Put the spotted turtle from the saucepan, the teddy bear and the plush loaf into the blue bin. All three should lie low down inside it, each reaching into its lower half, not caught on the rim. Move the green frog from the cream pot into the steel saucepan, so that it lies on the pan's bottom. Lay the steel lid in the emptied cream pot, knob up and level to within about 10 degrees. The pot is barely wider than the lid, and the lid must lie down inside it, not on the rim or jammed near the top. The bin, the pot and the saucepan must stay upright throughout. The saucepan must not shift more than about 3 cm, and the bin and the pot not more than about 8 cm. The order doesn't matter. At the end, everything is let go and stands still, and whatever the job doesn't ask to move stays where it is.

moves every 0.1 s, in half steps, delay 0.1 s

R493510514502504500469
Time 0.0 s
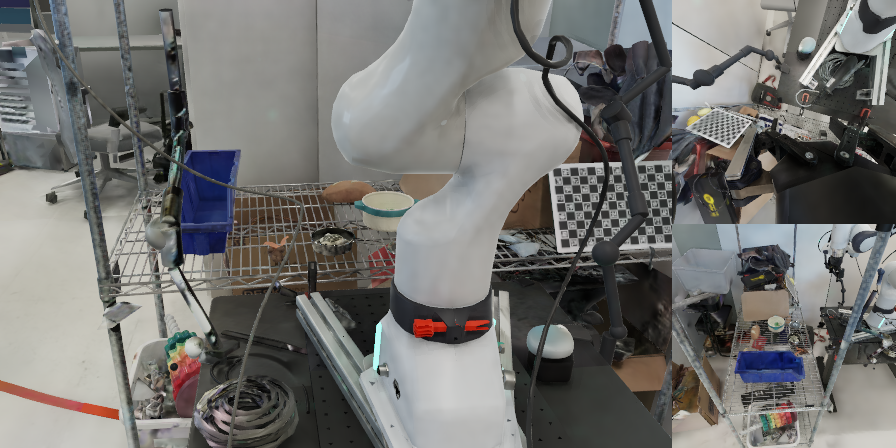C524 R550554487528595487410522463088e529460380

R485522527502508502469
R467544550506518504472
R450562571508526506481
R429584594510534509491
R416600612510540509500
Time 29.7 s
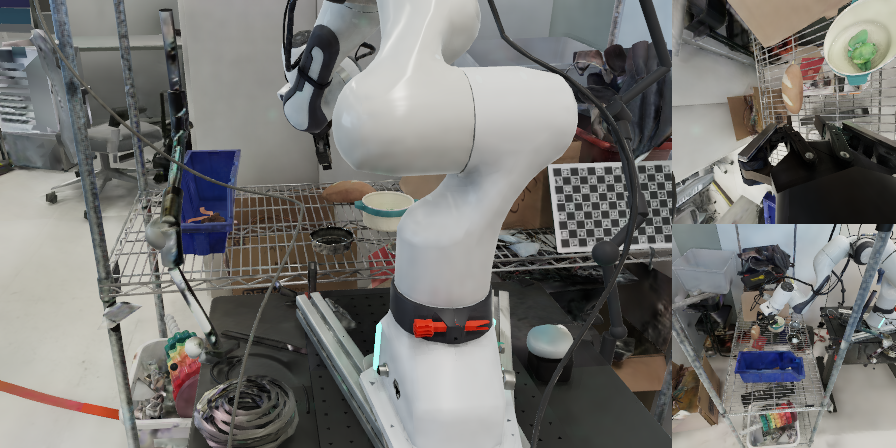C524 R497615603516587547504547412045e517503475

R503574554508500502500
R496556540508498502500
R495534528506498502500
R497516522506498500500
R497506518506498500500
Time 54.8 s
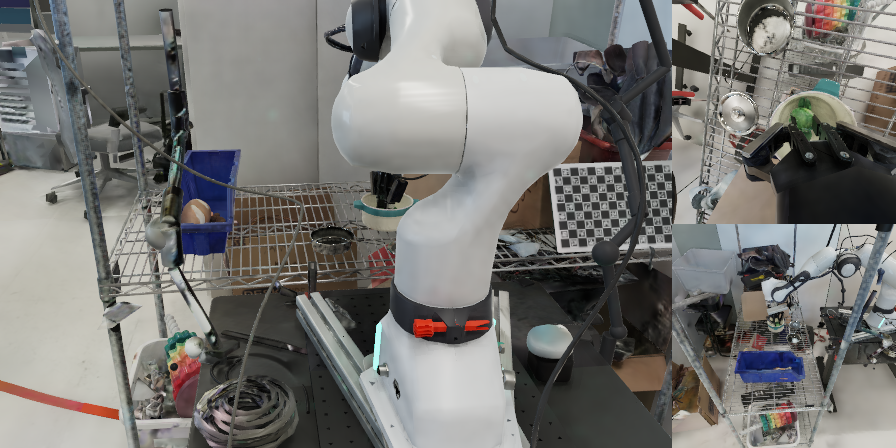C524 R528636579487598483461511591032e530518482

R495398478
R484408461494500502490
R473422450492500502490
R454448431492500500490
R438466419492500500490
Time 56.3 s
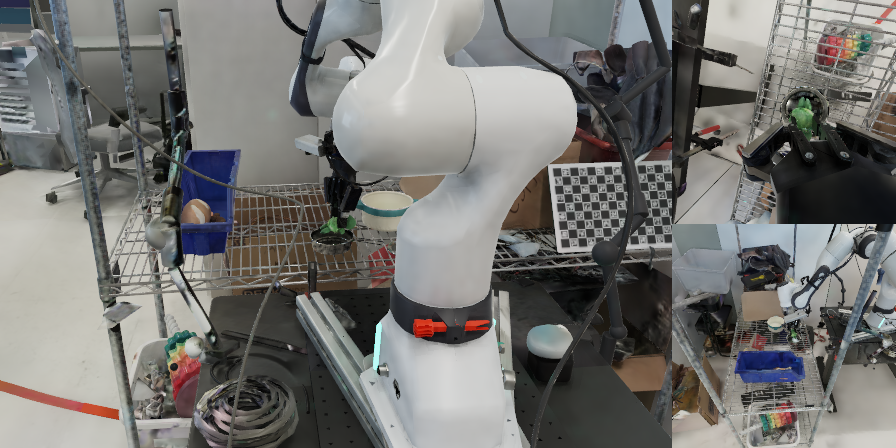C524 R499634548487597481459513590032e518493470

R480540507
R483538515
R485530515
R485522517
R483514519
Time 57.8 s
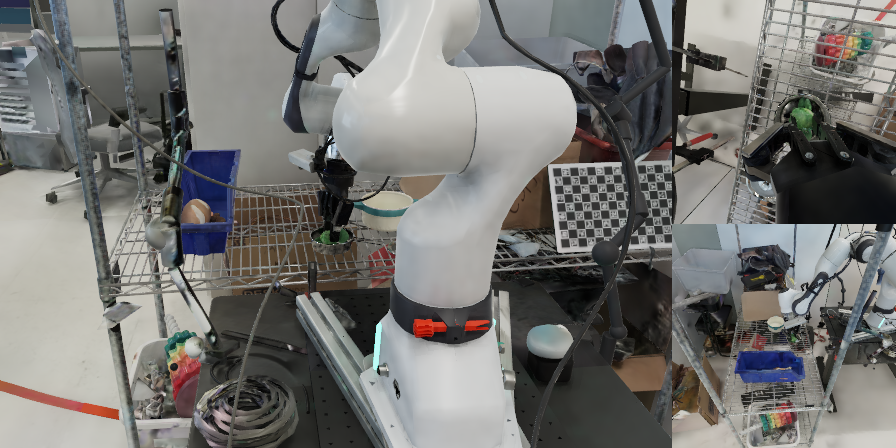C524 R496640549486597482461512591031e517497472

R502496496
R502496496
R500496496
R502496496
R502496496
R502496496
R502496496
R502494494500498498514
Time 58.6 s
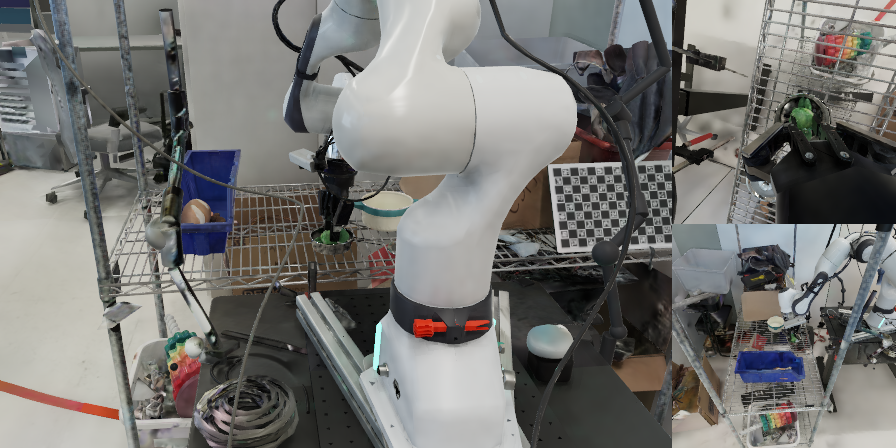C524 R496640550486597482461512591031e517497472

R502494494500498498514
R502492494500500498514
R502492492500500500508
R505480488
R509468482
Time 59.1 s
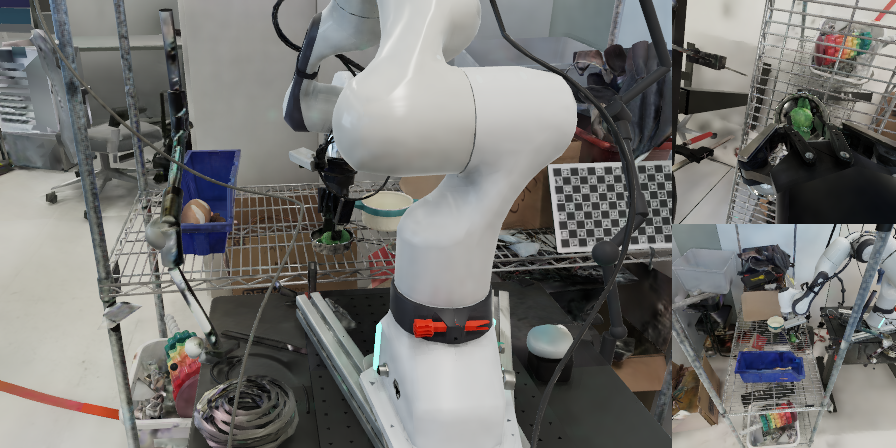C524 R496639550487597482460511591045e518496471

R531446482502500496500
R553426479504498494500
R595418475511498491500
R628414471513498489500
R654434468517496487500
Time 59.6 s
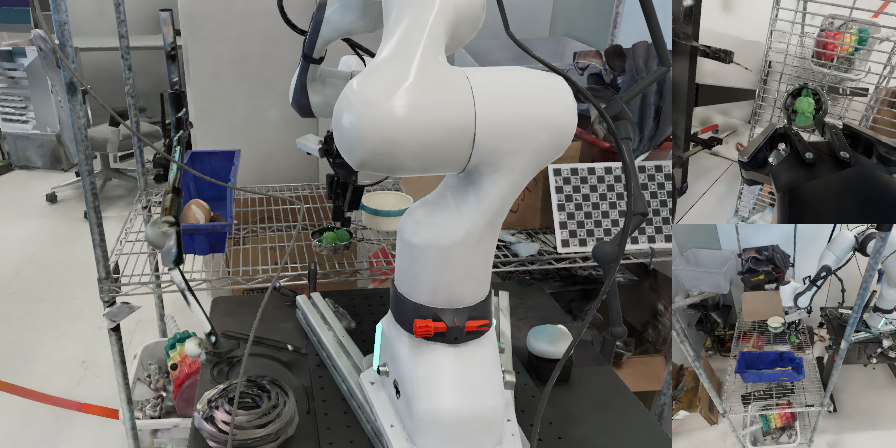C524 R506628549490599486461509592045e521489467

R666456469521494487500
R656490470521492489500
R640516471519492489500
R603540479515492491500
R573552490512494493500
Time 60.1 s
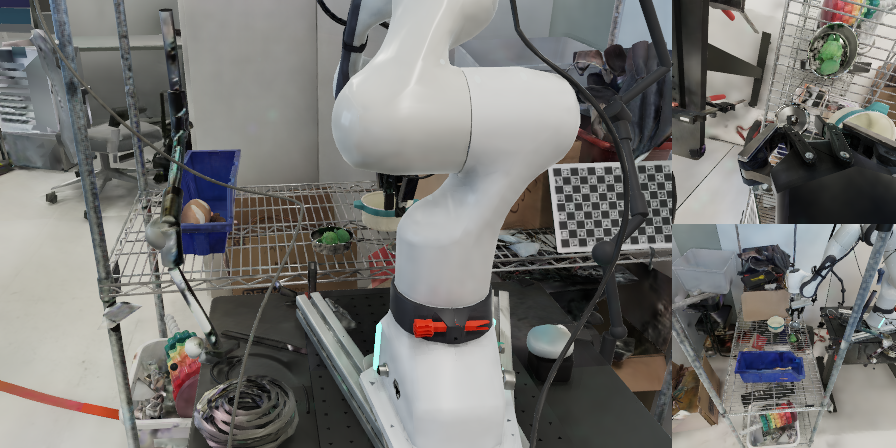C524 R535625545498600496460503592045e527481461

R540552502508494496500
R521550513506494496500
R511538517504494498500
R507526516
R505516518
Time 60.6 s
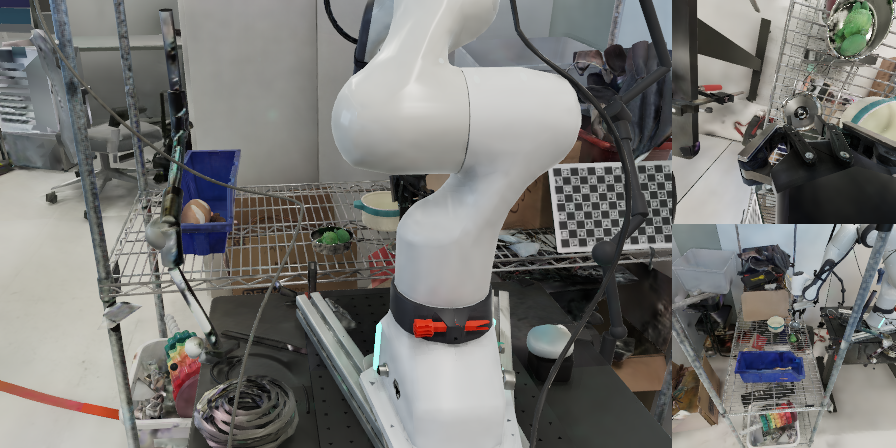C524 R539631544499600498459501591045e529483462

R505510520
R505510520
R505510518
R505512516
R503510510
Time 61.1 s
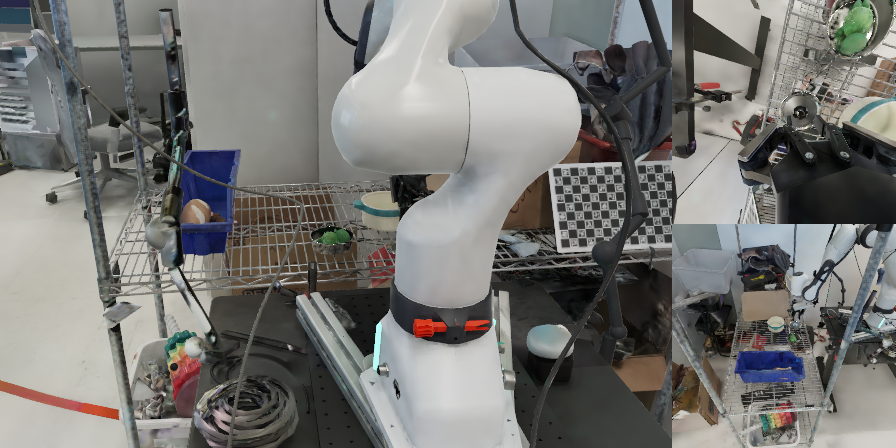C524 R540632545500600499458500591045e529484463

R504508506
R502502504
R502498502
hold
R500496498
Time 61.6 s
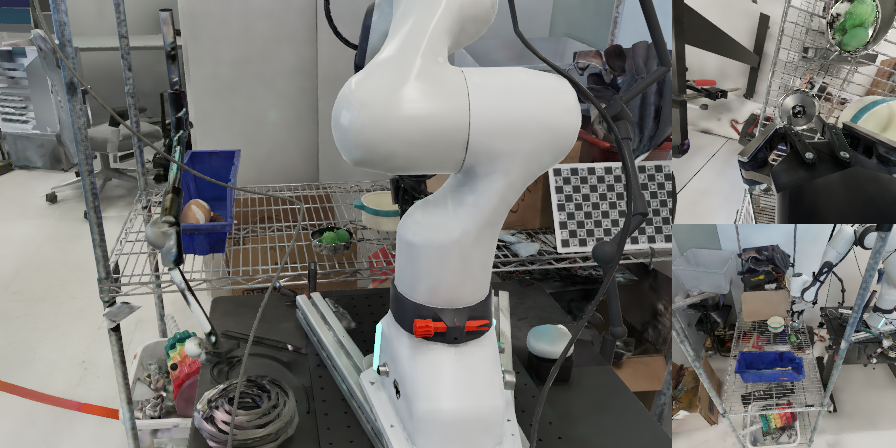C524 R540633547500600500457500590045e529485464

R498498496
R498498496
R498498496
R498498496
R498498496
R498498496
R498510500
R498524502
R500540504
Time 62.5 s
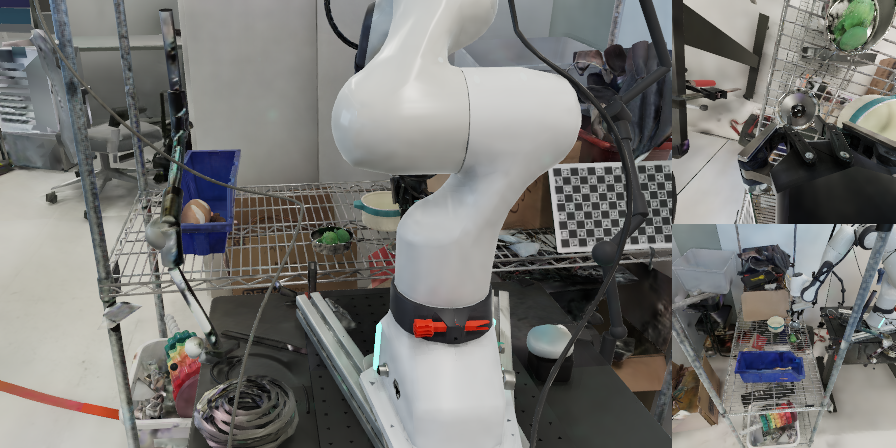C524 R540633546500600500458500591045e529486465

R500554508
R499556512
R497554514
R495544510
R496534504
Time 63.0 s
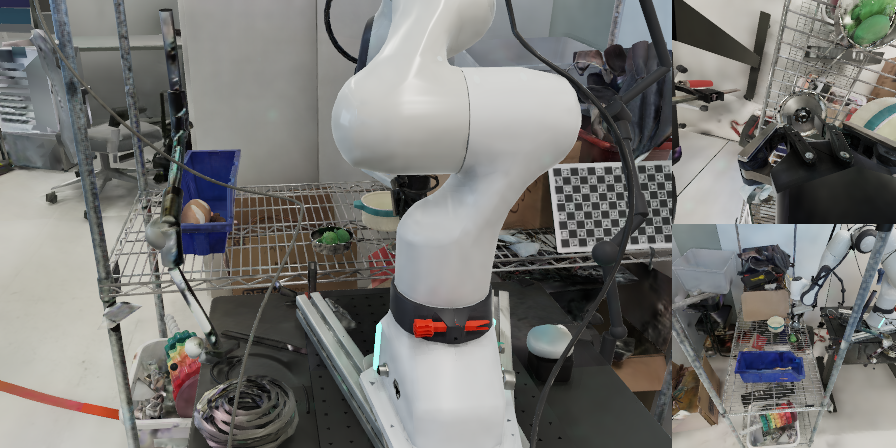C524 R541641545500600499458501591045e528489468

R496522504
R496514506
R496508508
R496506508
R496506508
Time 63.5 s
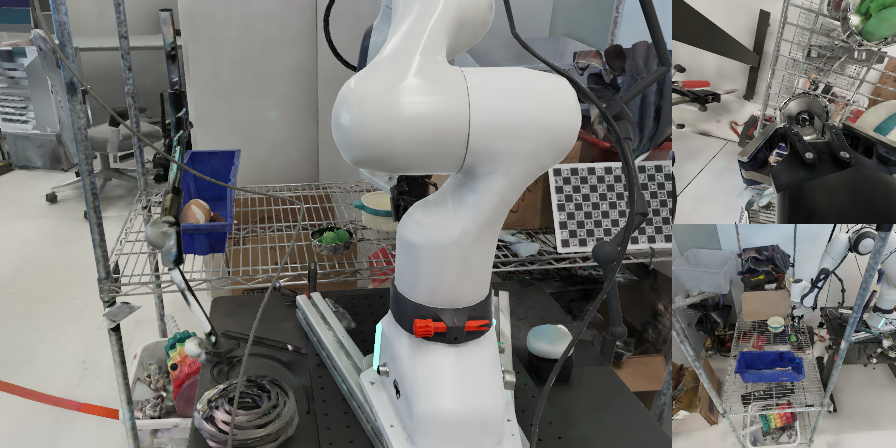C524 R540643545500600499458501591045e528491469

R498504506
R500504504
hold
hold
hold
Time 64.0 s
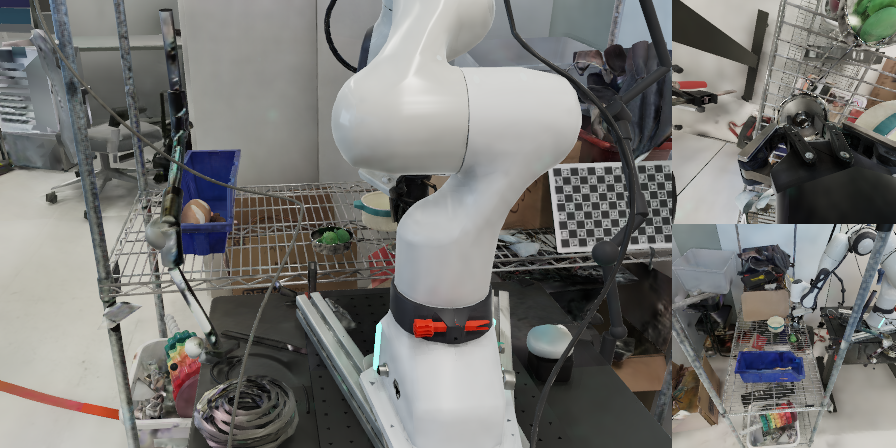C524 R540644546500600500458500591045e529492470

hold
hold
R500498500500500500460
R500498500500500500460
R500498500500500500460
R500498498500500500467
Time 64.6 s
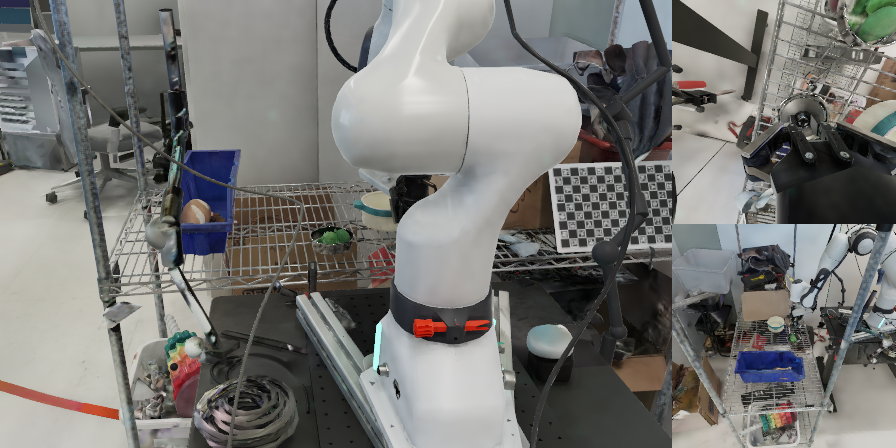C524 R540644546499600500458500591023e529492470

R500500496500500500477
R500500496498500500483
R500500496498500500483
R500500496498500500483
R500500496
R500500496
R500500496
R500500496
R500500496
R500500496
R500500496
R501486490
R501472486
R499442488
R500414492
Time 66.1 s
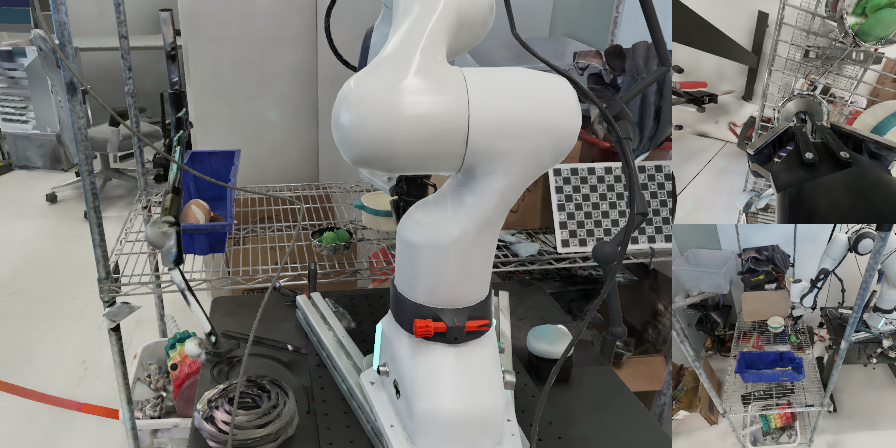C524 R540643546499600499458501591017e529490468

R497388516
R494374538
R487382561
R484398581
R478426605
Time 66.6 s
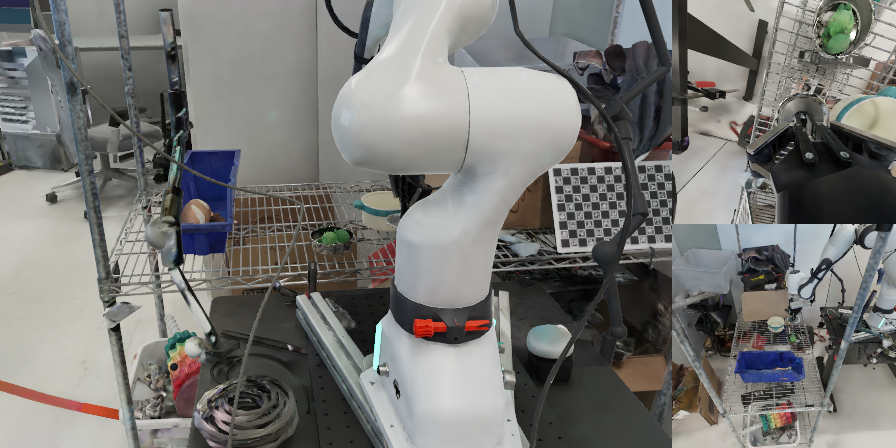C524 R538625553497600499457499590017e528485465

R478450621502502494490
R477474629502504492490
R479494631500504492490
R484512621500504492490
R486522613500504492490
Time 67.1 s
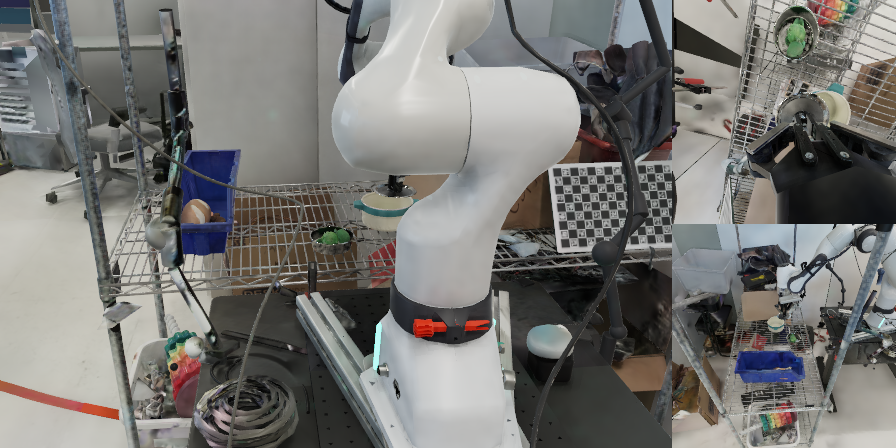C524 R532618571496600499456499590017e527491469

R491532594500504492490
R494538576500504492490
R497536548502504492490
R501530526502504492490
R501516516502506492490
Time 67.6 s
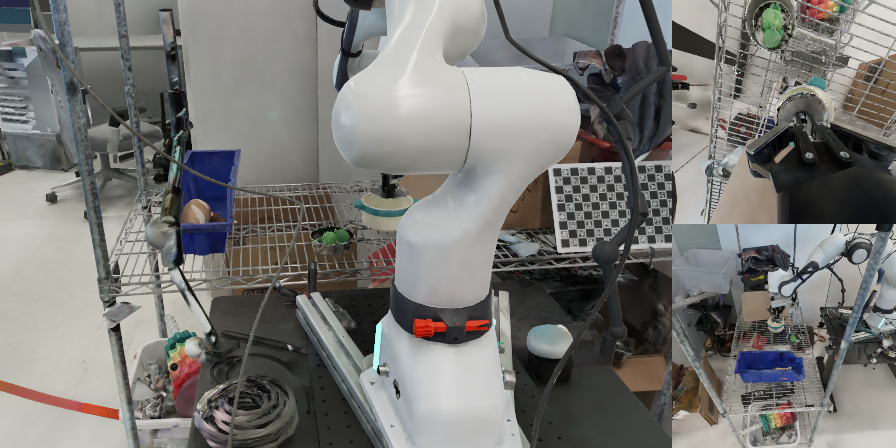C524 R530624580497600498456500590017e526501475

R501502516502506492490
R501494518504504492490
R501492518504504492490
R503494518504504492490
R503494516504504492490
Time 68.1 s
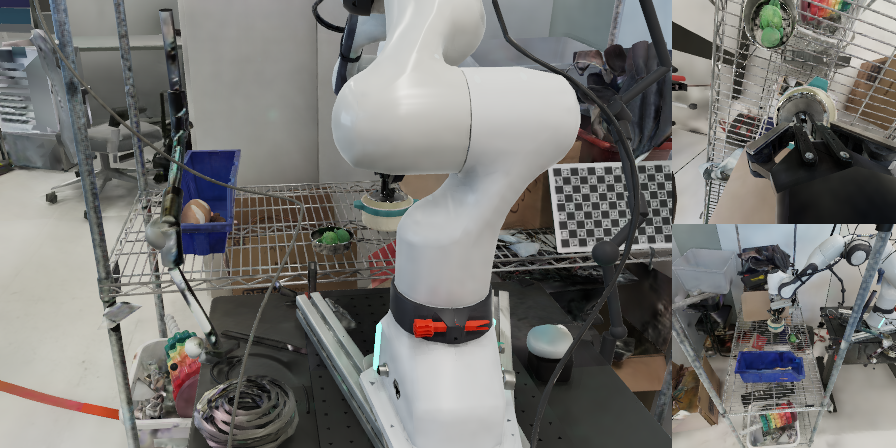C524 R530625580497600498457500590017e526503476

R503496514504504494490
R503500512
R504502508
R504504506
R504502504
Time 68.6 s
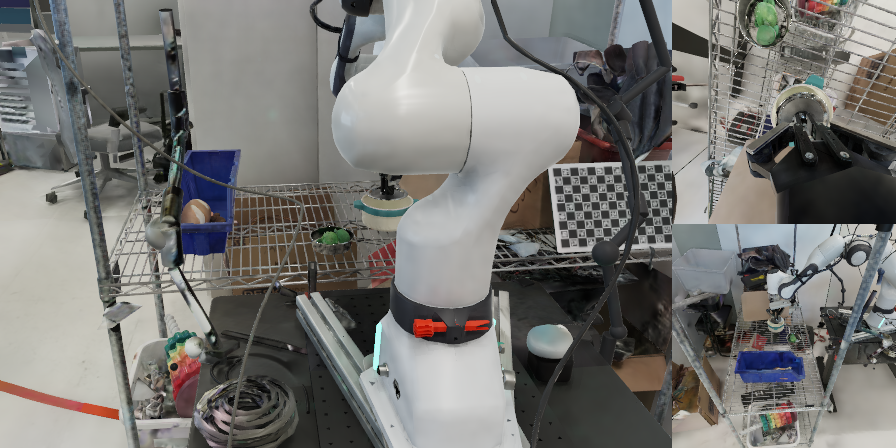C524 R530625582500600500458500591017e525503476

hold
hold
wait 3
R498518502
R498538506
R498556508
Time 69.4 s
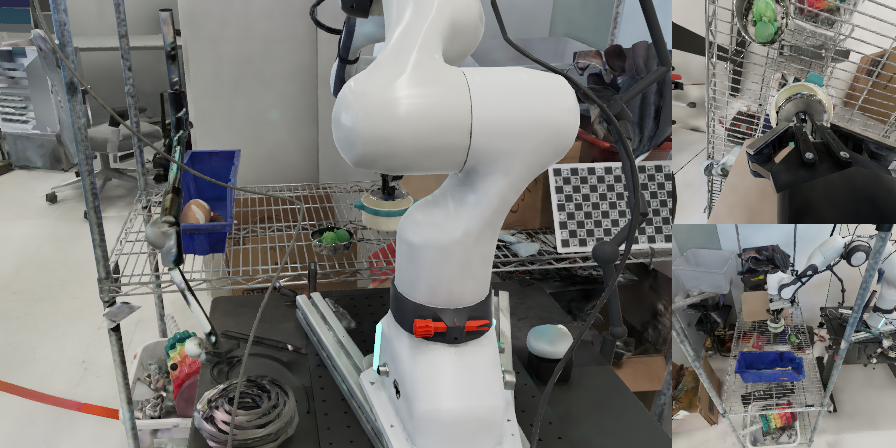C524 R531626583500600500458500591017e525505477

R497562510
R497560510
R495542510
R496530506
R496522504
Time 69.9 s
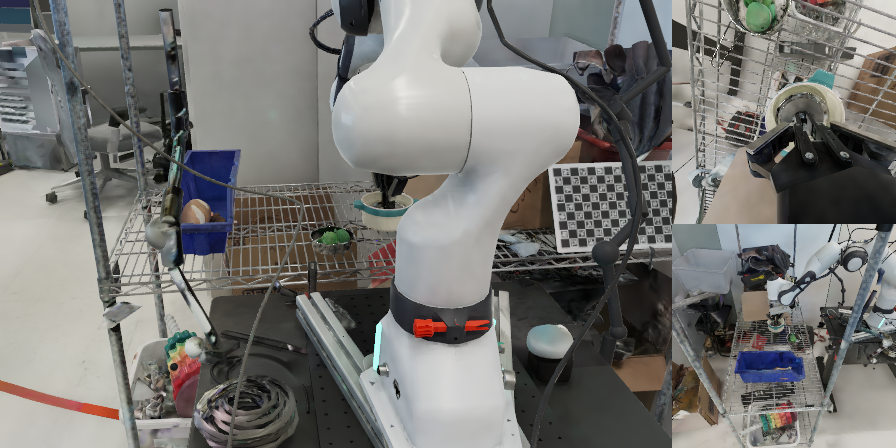C524 R531636583501600500458501591017e525510479

R496520500
R494520498
R494522498
R494522496
R494520496
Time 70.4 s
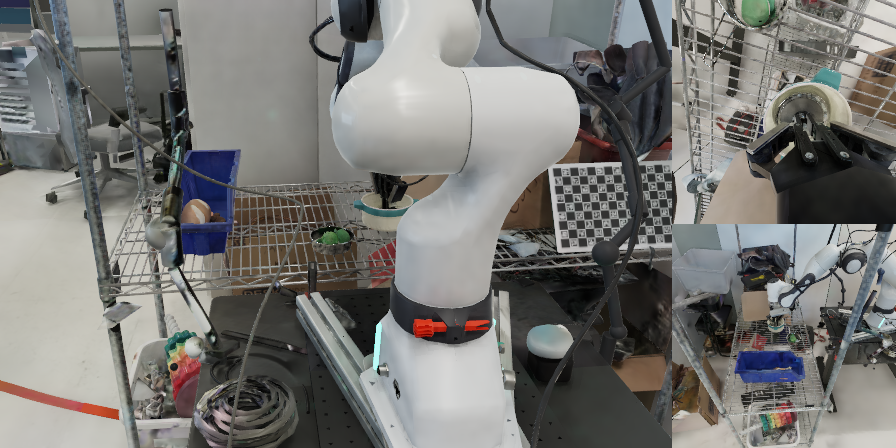C524 R531639583501600500458501591017e525512480

R492514498
R492508498
R492504500
R492502500
R492502500
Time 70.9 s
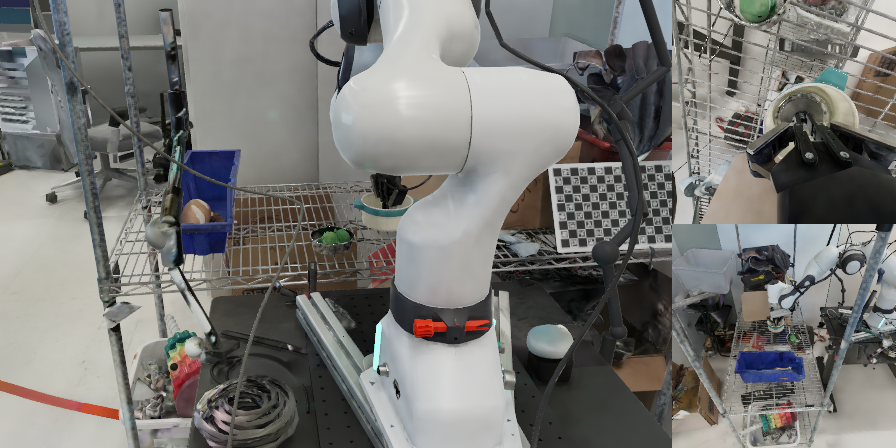C524 R531641582502600500458501591017e525513480

R492502500
R492502500
R494502500
hold
hold
hold
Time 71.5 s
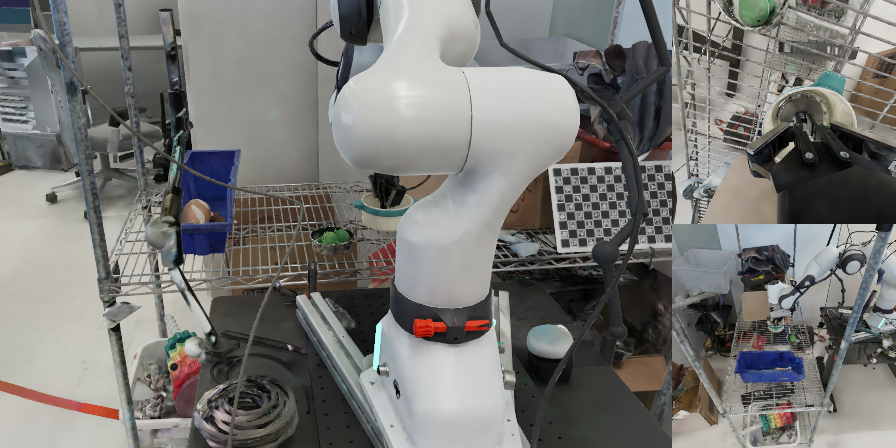C524 R530641582501600500458500591017e525513480

hold
hold
hold
hold
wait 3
R502498500500498500515
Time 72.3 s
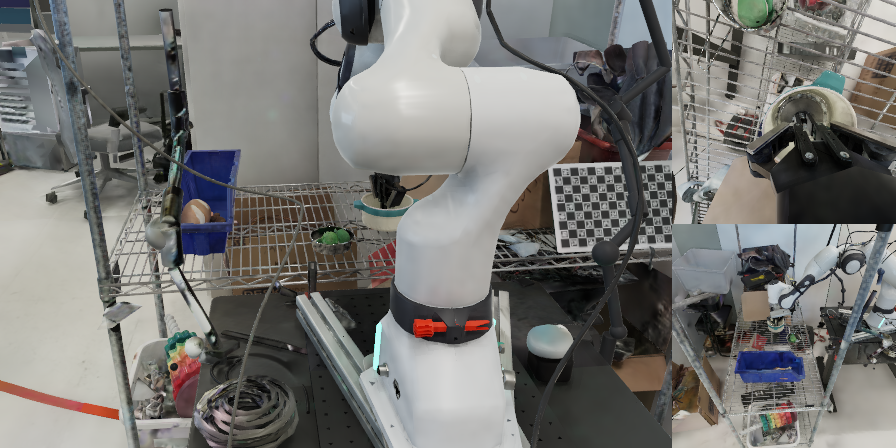C524 R530641582500600500459500591017e525513480

R502496498500498500515
R502496498500498500515
R500494496500498500507
R500482492
R501470490
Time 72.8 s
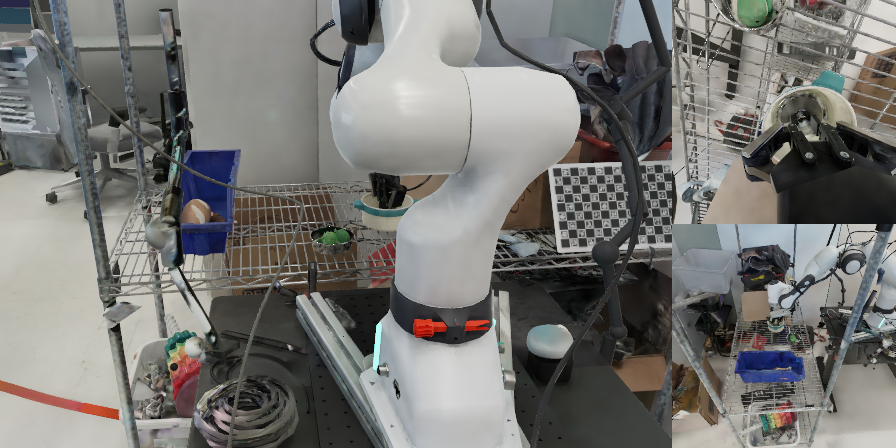C524 R530641583500600500459499591031e525513480

R501440488
R501410484
R501386478
R502372468494498500500
R504380462492498500500
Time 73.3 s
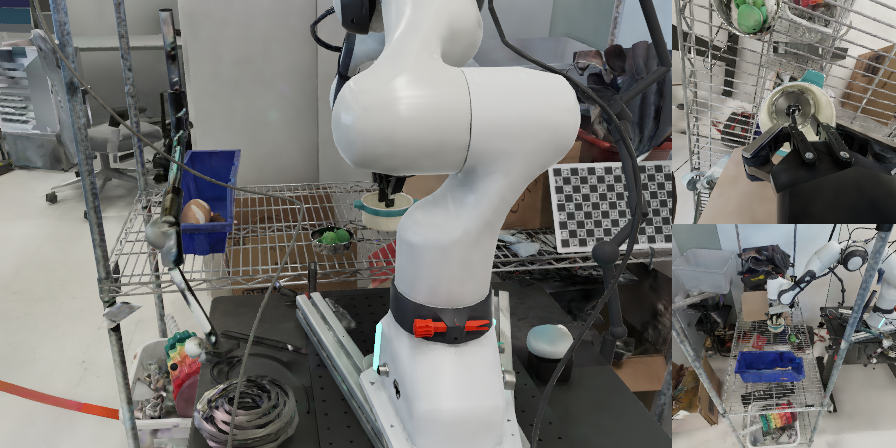C524 R530629586499600504459496591031e525507478

R506394462490498497500
R508424466490498497500
R508446470490498495500
R507470472492498496500
R507484472492498496500
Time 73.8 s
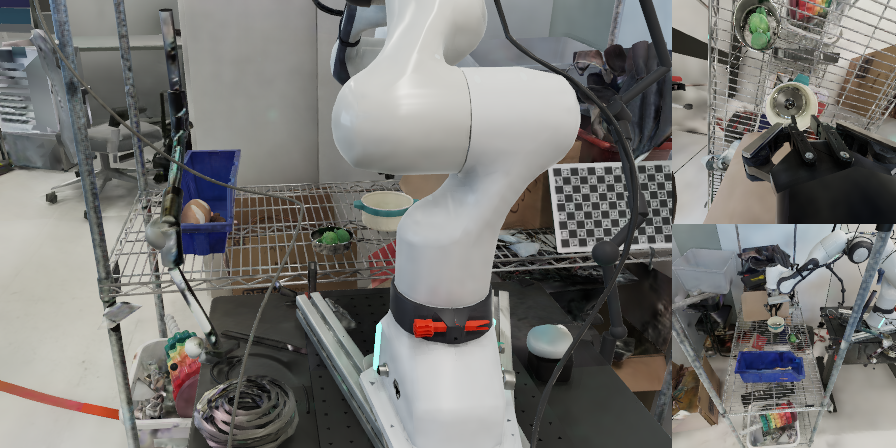C524 R529615586497600503459496591031e526500474

R509490472492498496500
R509492472492498496500
R509492472492498496500
R507492472492498496500
R507490476494498496500
R505490482496496496500
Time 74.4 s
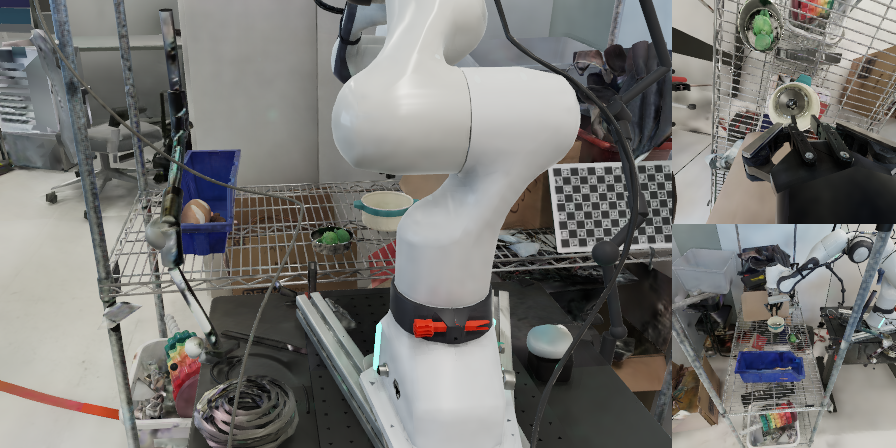C524 R530615584498600501459498591031e526499474

R503492488
R500496492
hold
hold
R502502502
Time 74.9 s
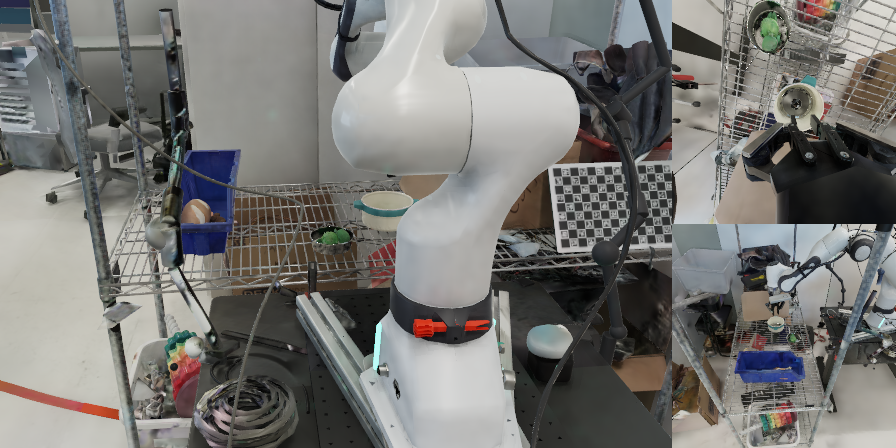C524 R530613582499600499458500591031e525497473

R502502504
R502502506
R500502506
R500502506
R500502506
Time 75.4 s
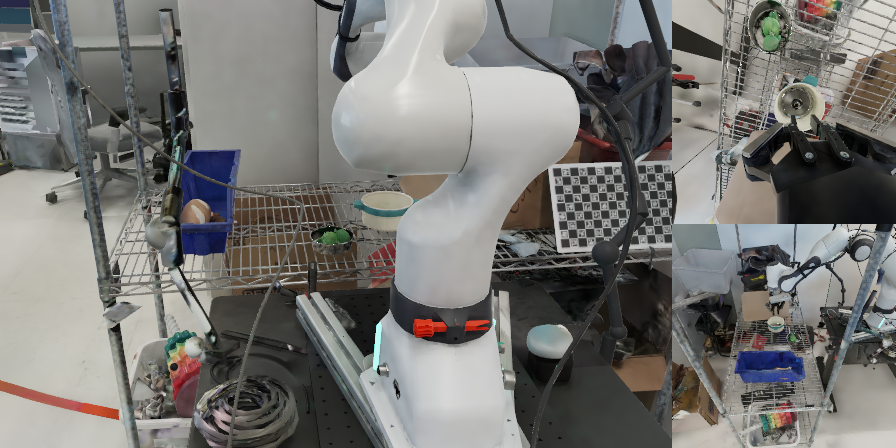C524 R530613582500600499458500591031e525497473

R500502506
R500502506
R500502506
R500502506
R500502506
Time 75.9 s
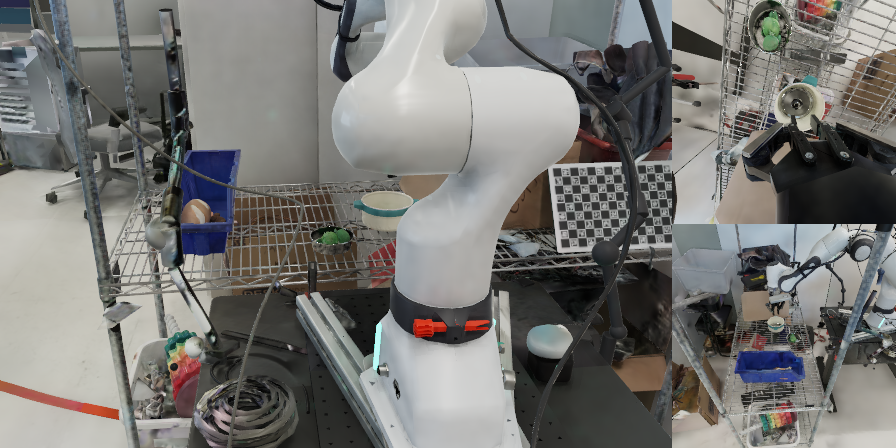C524 R530613582500600499458500591031e525497473

R500502506
R500502506
R500502506
R500502506
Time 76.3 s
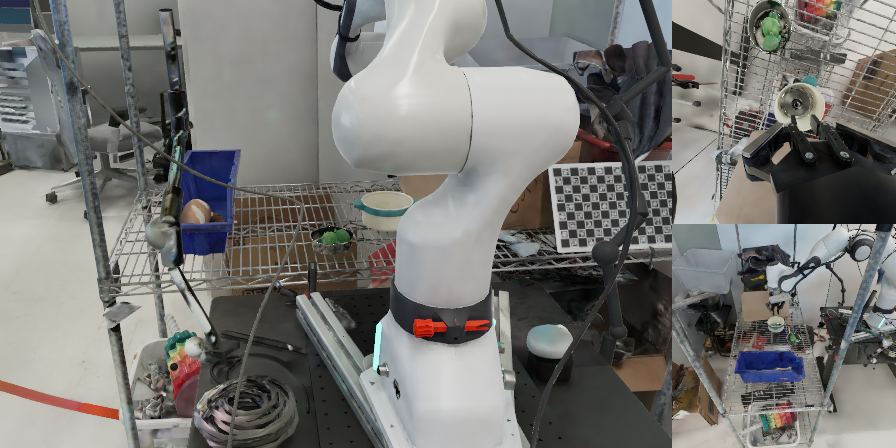C524 R530613582500600499458500591031e525497473

R500502504
R500502504
R500502502
done
